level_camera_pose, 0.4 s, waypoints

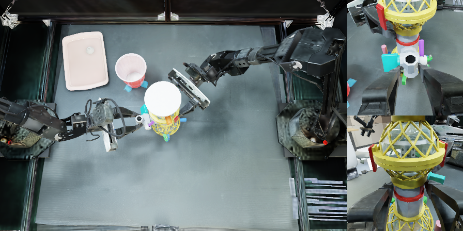R -14 794 235, -70 1 -71, -71 0 70, 44. L -99 804 208, 90 37 22, 25 -3 -97, 20. Camera 934, 1 96 27, 100 -1 0
R497699309430501429429500570044 L475701302590537522525497403020

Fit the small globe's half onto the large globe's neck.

R497699309430501428428500570060 L475701302591536521524497403000
